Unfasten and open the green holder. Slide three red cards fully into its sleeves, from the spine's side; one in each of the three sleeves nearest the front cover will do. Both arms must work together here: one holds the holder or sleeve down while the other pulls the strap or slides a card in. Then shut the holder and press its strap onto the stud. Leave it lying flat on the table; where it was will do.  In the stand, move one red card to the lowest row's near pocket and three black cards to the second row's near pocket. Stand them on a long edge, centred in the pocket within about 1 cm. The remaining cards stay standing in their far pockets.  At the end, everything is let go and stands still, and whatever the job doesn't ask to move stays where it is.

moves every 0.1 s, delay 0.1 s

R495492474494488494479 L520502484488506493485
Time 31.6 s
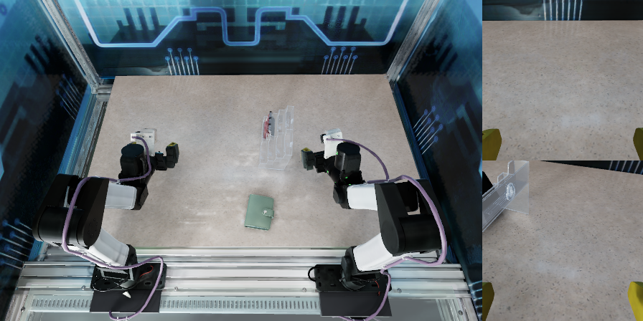C559 R561711395486545588598494519093 L431709396509539592600496492093

R489483448487476489479 L539503467476512485485
R479479430482466484474 L555500454468517479477
R470487423477460481484 L564499449463519475484
R456508423469455478483 L565507444457520474476
R446517421466453477491 L565515437453521474484
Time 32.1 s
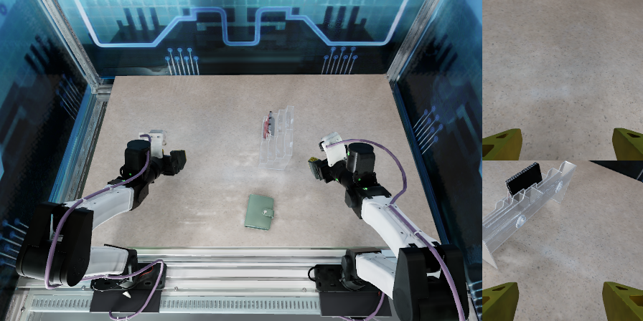C559 R556700379471557577587482546055 L446707385531557576595475480060

R440517421466451476486 L564512433452521473476
R444514423468453476491 L565505433453521473484
R452515431469456475487 L566502434454521473477
R459515437472458475491 L566500435454520473484
R472522456480473481495 L561500442459517476483
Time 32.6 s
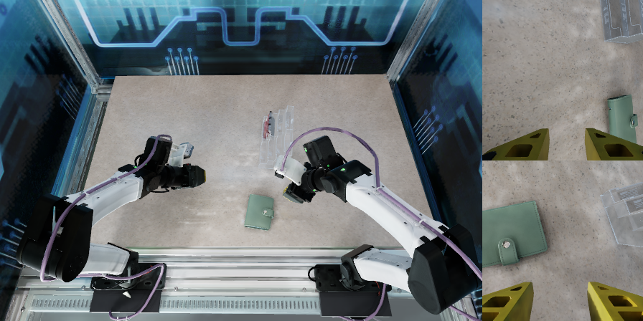C559 R531704356456585531541489590037 L468712366562571533578441480026

R482528472489486488500 L557499452465515478491
R496520485495496493500 L550502469477509484489
R502512492497499495500 L547505484488504488494
R502505497499501497500 L533499496496501491500
R502503498 L520495500499500493500
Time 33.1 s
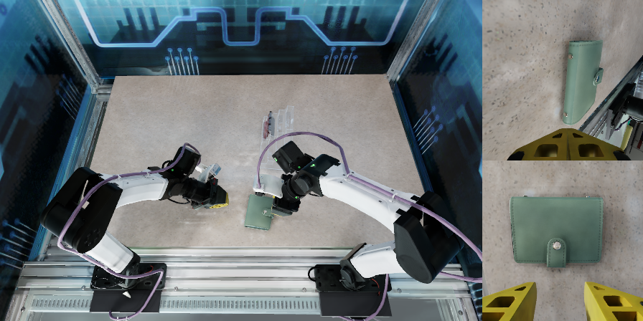C559 R521711346465594506516499599032 L489718348577563493563422496000

R502503498 L508494501499499495500
R502503498 L504496499498500496500
R501503498 L502498498498501497500
R501502498 L501499496498501498500
R501502498 L501500496498501498500
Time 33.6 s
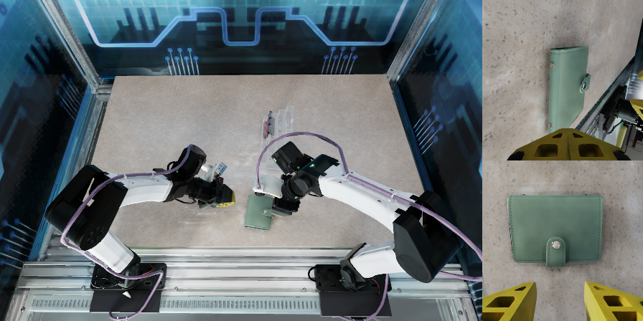C559 R521712345466594507517499599032 L493717349580560495560420496000

R501501498 L500501496
R501501498 L501500498
R501501498
R501500499
R501500499
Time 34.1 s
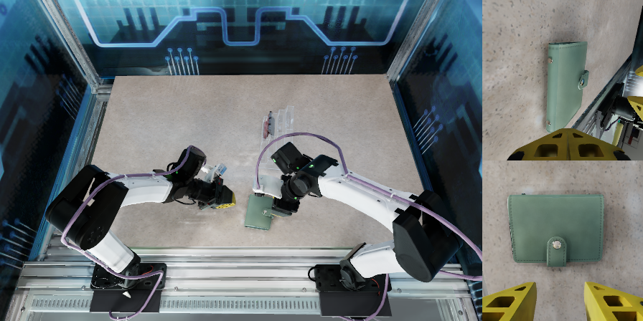C559 R521712345467594507517499598032 L493717348581558493558419497000

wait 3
R494511499 L509504498
R488520499 L517507496
R486524500 L518508497
R486519505 L519508499
R486513509504501503500 L516507504502497502500
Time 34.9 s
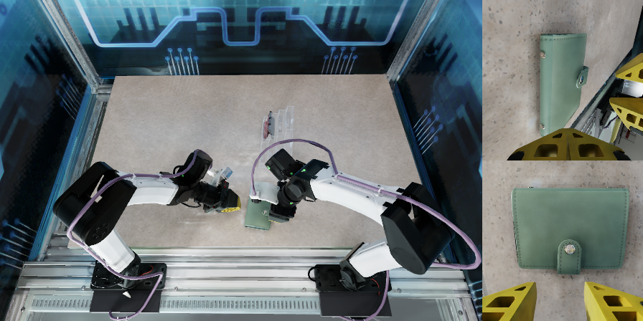C559 R520719343470595502516503599032 L498719345581557489557418498000

R487510510504501504500 L515507504503496502500
R489509508503501503500 L514505506503496502500
R491506508503501503500 L511502509504496501500
R492502507503500503500 L509502510504496501500
R494500506503500503500 L509502511504496501500
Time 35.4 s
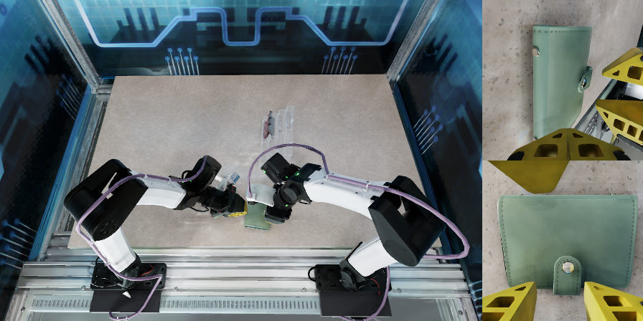C559 R518723344469595503517502599032 L502722343581558488558419499000

R495499505503500503500 L511502510505497500500
R495499504502500502500 L512502510505497500500
R495498505502500502500 L511501510505497500500
R495498504 L509498511505497500500
R496498503 L507497512505497500500
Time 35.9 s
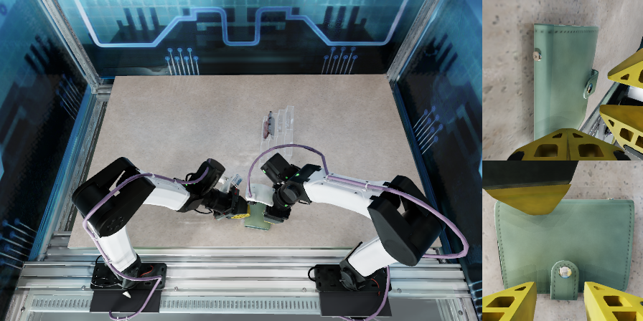C559 R517723344468595504517501599032 L504724342580558488559419499000

R497499502 L506496512505497500500
R499499502 L506496512505497500500
L505496512505497501500
L505496511505497501500
L505497510504497500500
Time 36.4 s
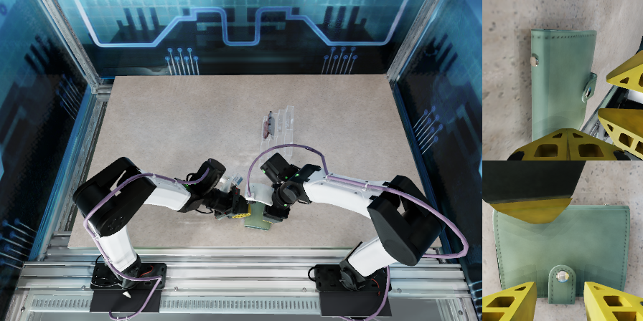C559 R516723345467594505516500599032 L505724343581558490558419498000

L503498506
L501499503
L501499502
hold
hold
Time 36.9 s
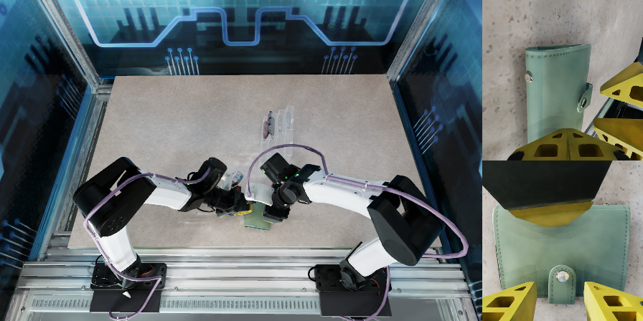C559 R516723345467594505516500599032 L506724345581559494559419498000

hold
R499502501 L500502499
R499505501 L500504499
R499506501 L500506499
R499507501 L499508498
R499509501 L499509498
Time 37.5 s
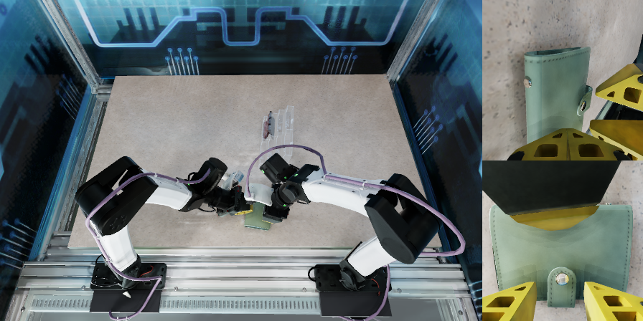C559 R516724345468594505517501599032 L506724346581558494558419497000

R500510500501499500500 L498508498
R501509498 L498507497
R503507497 L497506496
R504506497 L496506496
R505507496 L496506496
